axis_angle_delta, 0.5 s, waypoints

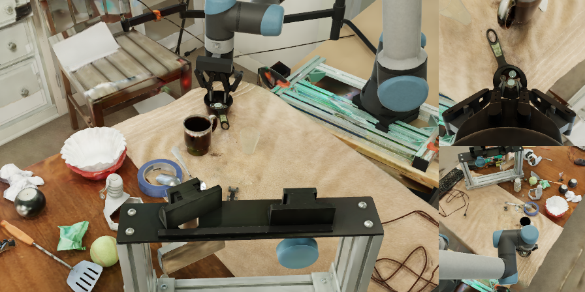R 425 -244 52, 1 -1 -100, 71 -71 2, 31. Camera 1086 731 910, -42 -62 -67, -83 56 0

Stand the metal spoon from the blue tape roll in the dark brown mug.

position: 0.0 0.3 5.8; rotation: 0.58 0.75 0.31 1.1; gripper: 3.1
